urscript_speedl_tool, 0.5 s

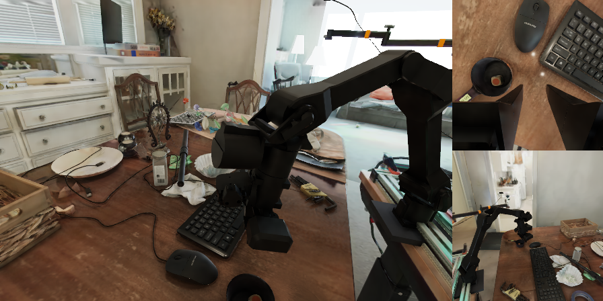R 65 314 317, -16 99 2, -5 -2 100, 32. Camera 411, 3 42 91, 100 -6 0

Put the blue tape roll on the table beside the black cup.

speedl(in_tool([-0.018, 0.270, -0.003, -0.15, 0.16, 0.54]), a=5)
rq_move(134)
